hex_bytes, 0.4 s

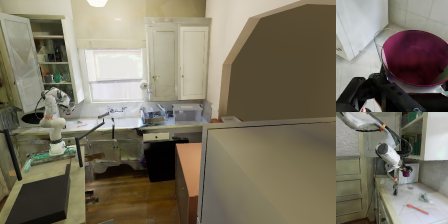R -1497 832 2570, -57 52 64, 75 1 66, 72. Camera 1061, 0 31 95, 100 0 0

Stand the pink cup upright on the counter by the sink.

6138E78E87F4806812A76
